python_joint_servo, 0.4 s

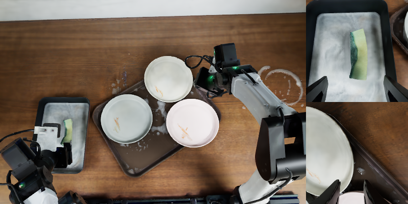R joints 6 105 70 -33 -16 31, 405 -154 72, 31 32 -89, -27 -87 -41, 30. L joints 36 42 24 -38 22 32, 203 313 98, 63 -1 -78, -4 -100 -1, 70. Camera 32 21 894, 35 -1 -93, -3 -100 0
right.servo_j([0.109, 1.835, 1.213, -0.579, -0.281, 0.537])
right.gripper.move(0.030)
left.servo_j([0.622, 0.734, 0.419, -0.670, 0.392, 0.565])
left.gripper.move(0.070)

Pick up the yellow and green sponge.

right.servo_j([0.141, 1.958, 1.215, -0.458, -0.270, 0.565])
right.gripper.move(0.029)
left.servo_j([0.487, 0.957, 0.302, -0.315, 0.307, 0.440])
left.gripper.move(0.069)
